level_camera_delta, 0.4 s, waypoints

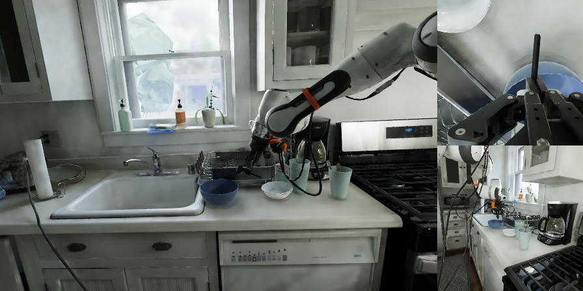R 112 310 867, -29 93 22, -53 3 -85, 5. Camera 452, -1 22 98, 100 4 0

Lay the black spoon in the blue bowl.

R385519527503497503495
